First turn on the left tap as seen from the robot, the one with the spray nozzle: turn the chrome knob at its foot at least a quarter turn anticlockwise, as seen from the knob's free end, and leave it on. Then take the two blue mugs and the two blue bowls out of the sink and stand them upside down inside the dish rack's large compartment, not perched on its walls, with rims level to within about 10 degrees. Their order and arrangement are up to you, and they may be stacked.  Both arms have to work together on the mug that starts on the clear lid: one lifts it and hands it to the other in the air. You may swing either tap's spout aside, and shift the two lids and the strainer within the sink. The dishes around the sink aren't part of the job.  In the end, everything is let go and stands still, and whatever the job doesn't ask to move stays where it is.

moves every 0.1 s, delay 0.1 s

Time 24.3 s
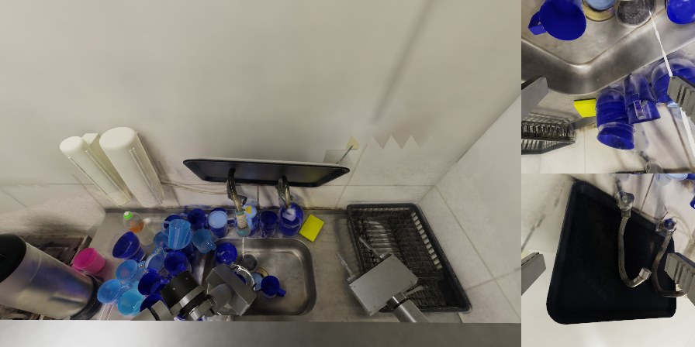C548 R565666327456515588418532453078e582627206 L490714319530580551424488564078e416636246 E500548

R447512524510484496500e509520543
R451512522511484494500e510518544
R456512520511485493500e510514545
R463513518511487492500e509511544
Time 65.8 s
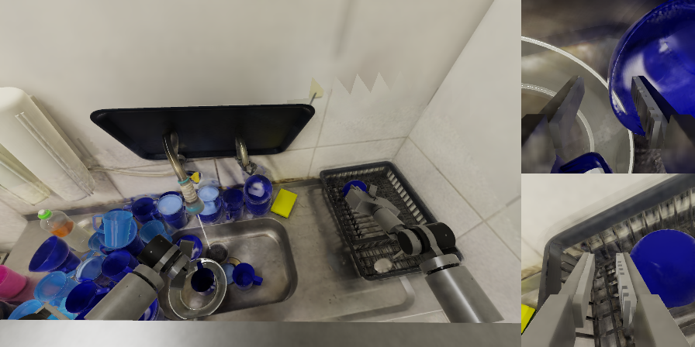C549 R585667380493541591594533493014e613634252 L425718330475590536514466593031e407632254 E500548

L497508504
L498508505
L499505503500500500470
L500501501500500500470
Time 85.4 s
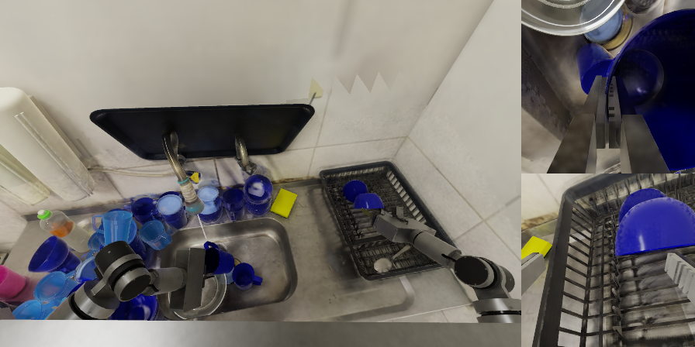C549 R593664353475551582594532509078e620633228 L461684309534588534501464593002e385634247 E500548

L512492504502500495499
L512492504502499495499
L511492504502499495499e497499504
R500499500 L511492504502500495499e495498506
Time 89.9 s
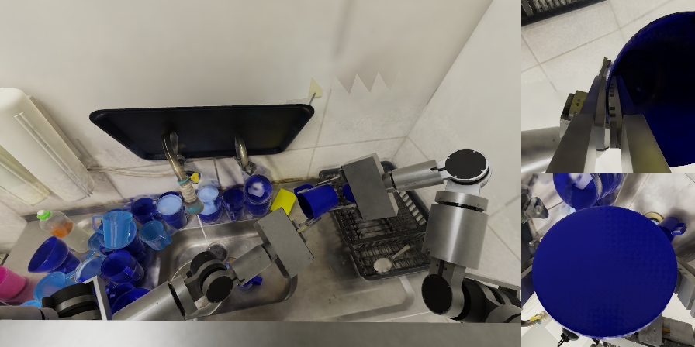C549 R540628340428566522539564434069e589622278 L536632328581506558448460576003e417628258 E500548

R500500500500500500485
R500499500500500500485
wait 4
L500500500500500500530
L500500500500500500530
L500500500500500500515
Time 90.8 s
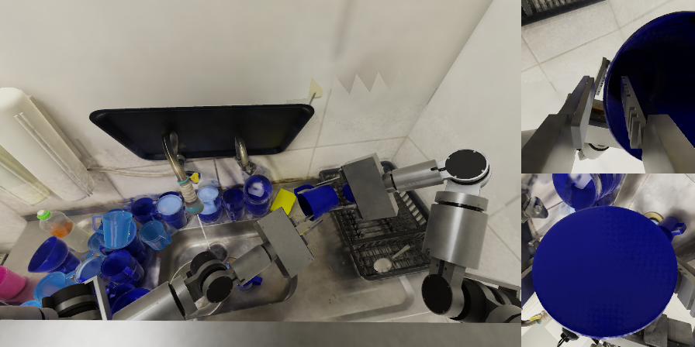C549 R540628340428566522539564434069e589622278 L536631329581506559448460576025e417628258 E500548

hold
hold
hold
L491493493
L483486487
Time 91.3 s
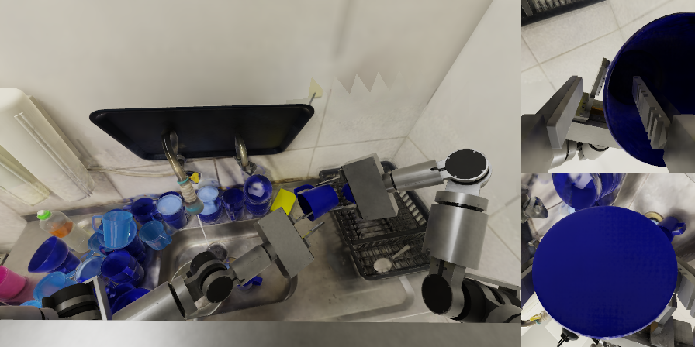C549 R540628340428566522539564434069e589622278 L536631328581505559448460575032e417628256 E500548

L480486485
L480485485
L489492491
L497500497
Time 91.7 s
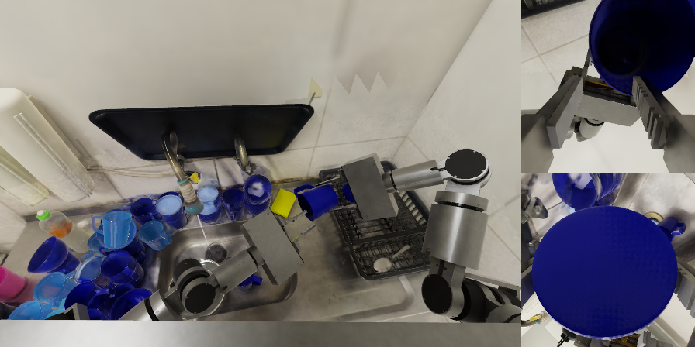C549 R540628340428566522539564434069e589622278 L528624323581505559448460575032e413631247 E500548

hold
hold
R502502504501500499490e501499501
R508508516504502496490e504500501
R518515530509503493490e508500501
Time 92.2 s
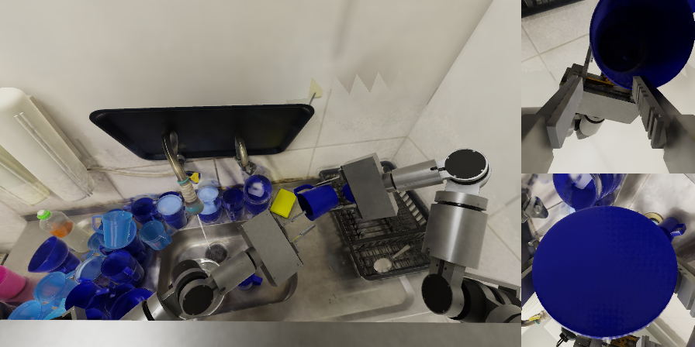C549 R541628342429566523539565435069e589622278 L528624322581505559447461575032e413632246 E500548

R529521542513504489490e512501500
R541527551516505485490e515501500
R553531556519505480490e517502499
R566533557519504476490e519502499
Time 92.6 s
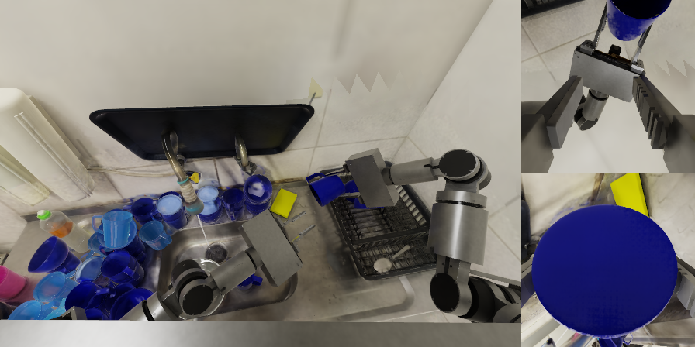C549 R555638361444572541549569447069e594622278 L528624322581505559448460575032e413632246 E500548

R576532555519502471490e520501500
R583528550518501467490e520501499
R587522543516499466490e520500498
R586516535514498465490e520500498
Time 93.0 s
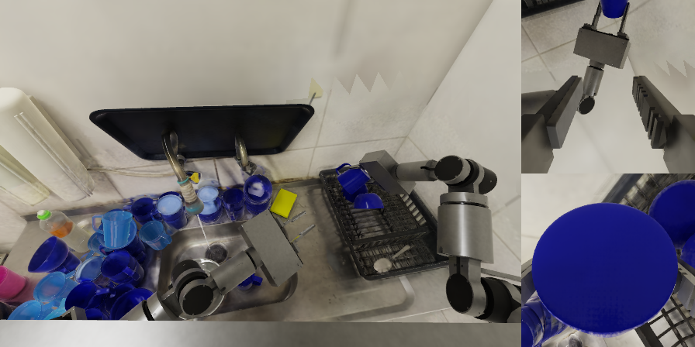C549 R588651383478575563577553464069e602622278 L528624322581505559448460575032e413632246 E500548

R580510528511497466490e519500497
R571506521508496468490e516499498
R558502515506496473490e513499498
R542500509504497480490e510499498
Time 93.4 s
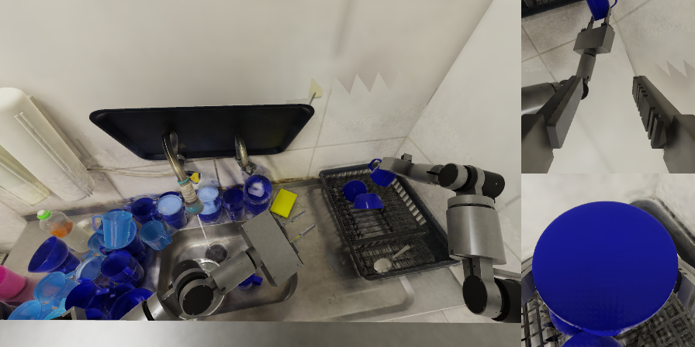C549 R620654393510567573595514474069e610622277 L528624322581505559448460575032e413632246 E500548

R525499505502498488490e506499499
R509499502500499496490e502499500
hold
hold
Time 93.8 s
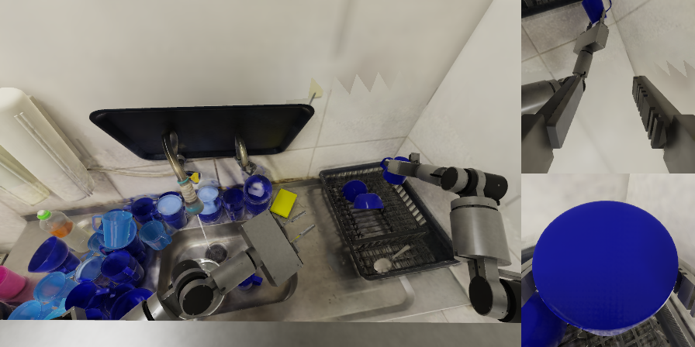C549 R629654395518564575597500477069e612622277 L528624322581505559448460575032e413632246 E500548

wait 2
L501503500501501503500e501499500
L504513498503503508500e501499502
L506528495504505515500e501499504
L505541493506507522500e502498506
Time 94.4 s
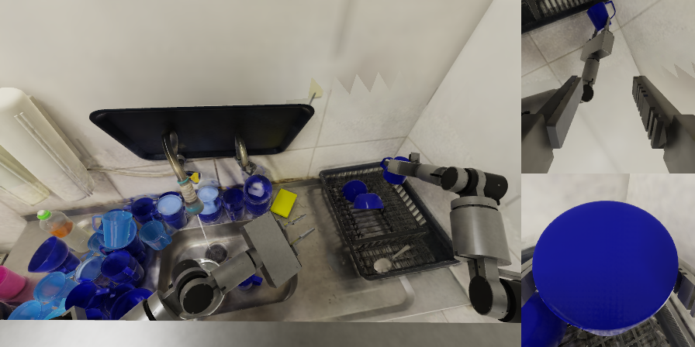C549 R629654395518564575597500477069e612622277 L528629322582511557454453575032e413632246 E500548

L502553492509509528500e502498507
L496563491510512533500e502498509
L487569491510514536500e503497510
L477573492509515538500e503497510
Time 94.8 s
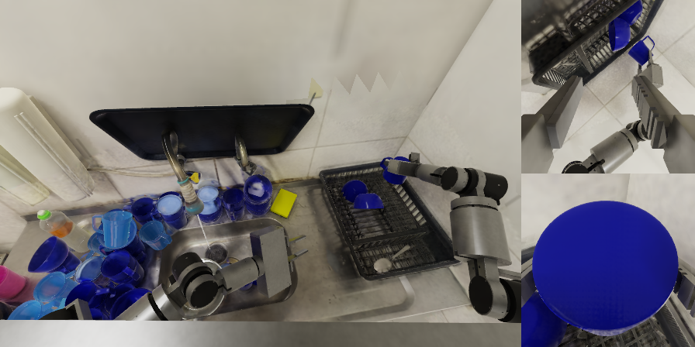C549 R629654395518564575597500477069e612622277 L528654318579540547493430571032e414631250 E500548

L465573493508517540500e503496511
L455568495507518540500e503496512
L446562496505517539500e503496511
L440553496503517538500e503496511
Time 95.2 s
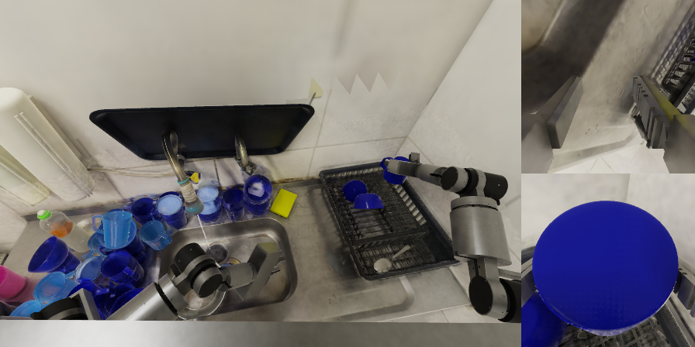C549 R629654395518564575597500477069e612622277 L511684315555575537552435556033e415630254 E500548

L437542496500516535500e504496510
L439532497499514531500e503496509
L444523497498511527500e503496508
L453514498497509523500e503496507
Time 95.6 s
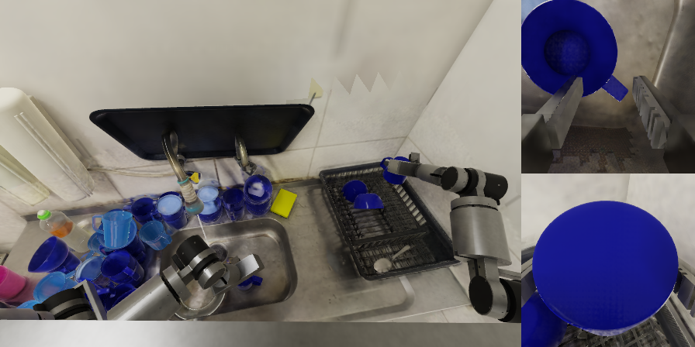C549 R629654395518564575597500477069e612622277 L485702314519594529588470538033e416628258 E500548

L466507498497507516500e503497505
L481503499499504509500e500499503
L492501500500501503500e500499501
hold
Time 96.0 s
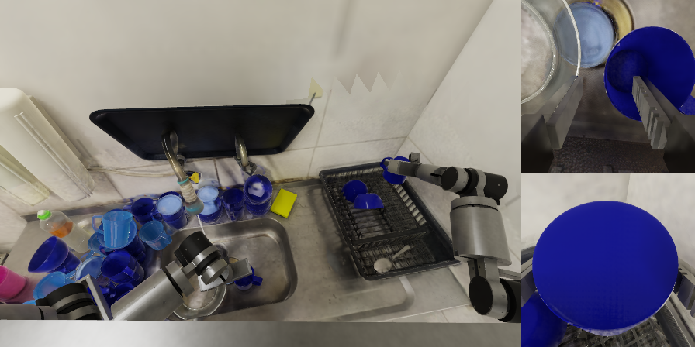C549 R629654395518564575597500477069e612622277 L473705313502597526595490531033e417627260 E500548

hold
hold
hold
R500505500 L501505500
R500510500 L501510501
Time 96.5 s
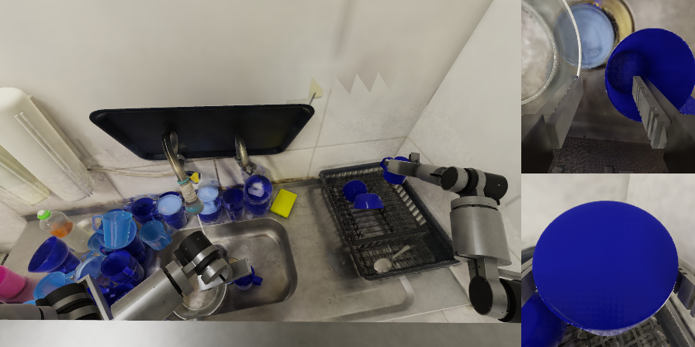C549 R629655395518564575597500477069e612622277 L473705313502597526595490531033e417627260 E500548

R500512500 L501511501
R499512500 L501510501
R499512500 L501510502
R500512500 L501511502e501496509
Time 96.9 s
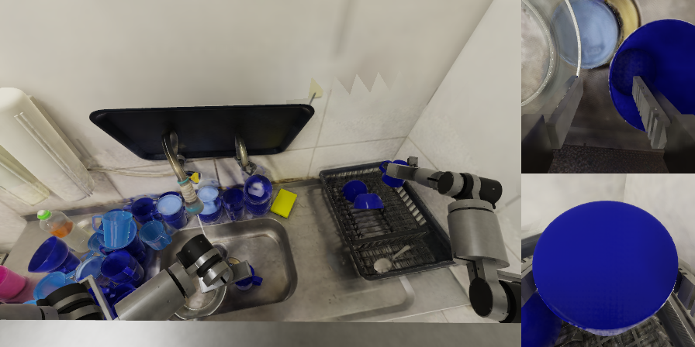C549 R630659395519564575597500476069e612623276 L473710313501597525595491531033e418627260 E500548

R500512500 L501511501e500496510
R499512500 L501510502
R499512500 L501510502
R499512500 L501510502
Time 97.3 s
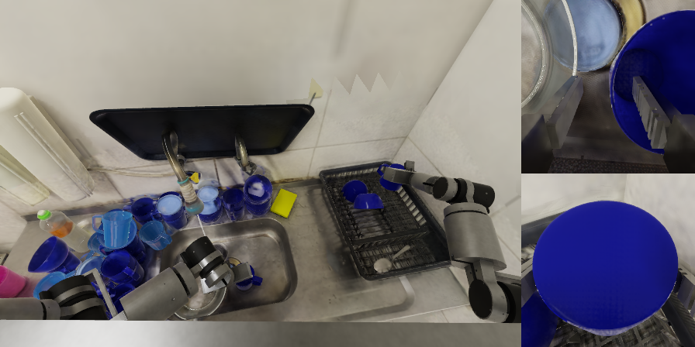C549 R630665395519564575597500476069e612623275 L473715314501597525595491531033e419626263 E500548

R499512500 L500506501500500500468
R499512500 L500501501500500500468
R500512500 L500499501500500500487
R500512500
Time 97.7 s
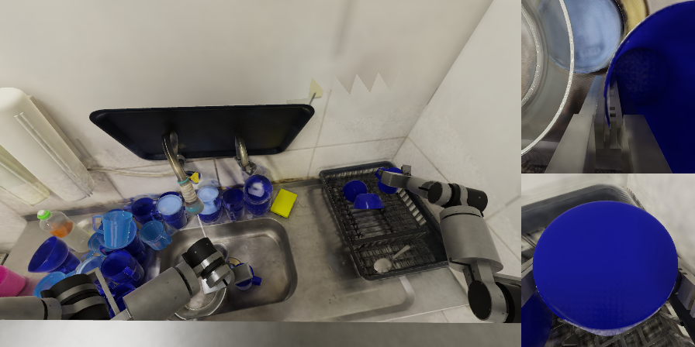C549 R630670395519564575597500476069e611623275 L473717314501597525595491531003e420625263 E500548

R499512500
R499511500 Le499497507
R499511500 L500495500e496498507
R499512500 L500489501
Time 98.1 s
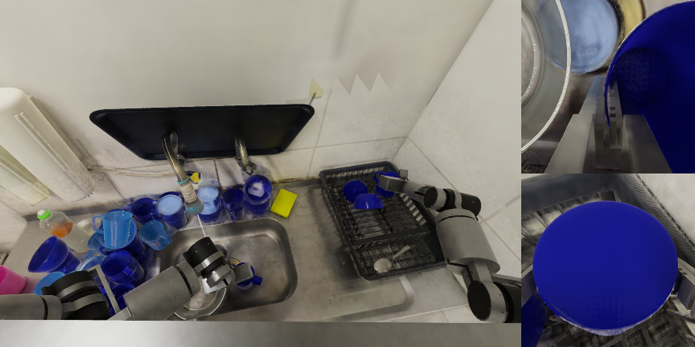C549 R630676395519564575597500476069e611623275 L474716314502597526595490531003e419625264 E500548

R500510500 L500488500
R500506501 L500488499
R500503501501501500514 L500488499
R499500500501501500511 L500488499
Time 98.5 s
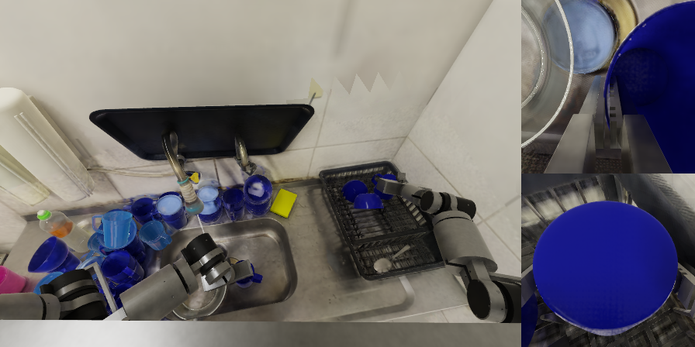C549 R629679395519564575597500476072e611623276 L474711315502597526595490531003e418625265 E500548

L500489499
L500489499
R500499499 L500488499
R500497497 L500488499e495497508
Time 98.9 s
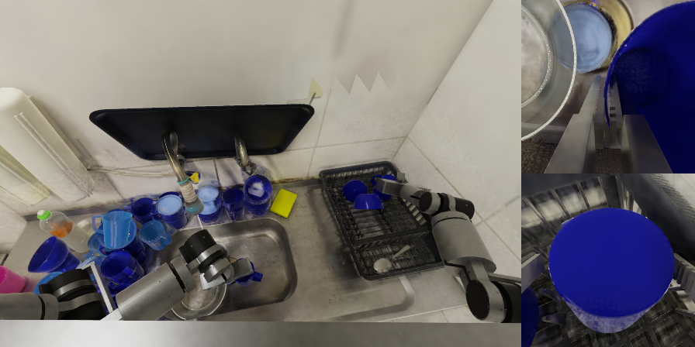C549 R629679395519563575597500476080e610624275 L474707315502597526595490531003e416625265 E500548

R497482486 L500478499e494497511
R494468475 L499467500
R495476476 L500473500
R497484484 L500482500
